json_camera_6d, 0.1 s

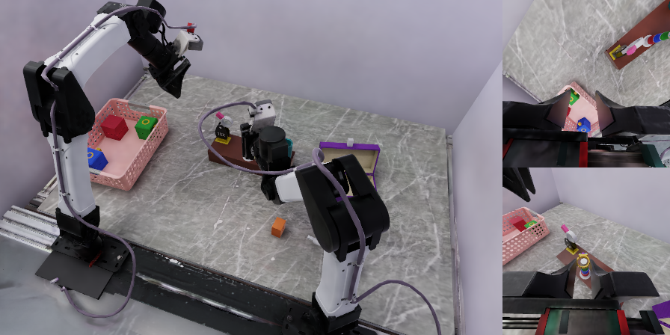R -7 -89 906, -33 -65 68, 94 -25 22, 28. L -217 -229 944, 45 34 83, 47 70 -54, 54. Camera 799, -1 -62 -78
{"right": {"position": [-0.007, -0.089, 0.906], "rotation": [-0.030, -0.718, -0.695, 0.942, -0.252, 0.220], "gripper": 0.028}, "left": {"position": [-0.217, -0.229, 0.944], "rotation": [0.760, -0.632, -0.152, 0.472, 0.698, -0.539], "gripper": 0.054}}

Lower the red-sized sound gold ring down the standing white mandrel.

{"right": {"position": [-0.005, -0.086, 0.907], "rotation": [-0.029, -0.713, -0.700, 0.943, -0.252, 0.217], "gripper": 0.000}, "left": {"position": [-0.217, -0.229, 0.944], "rotation": [0.760, -0.632, -0.151, 0.472, 0.697, -0.539], "gripper": 0.055}}
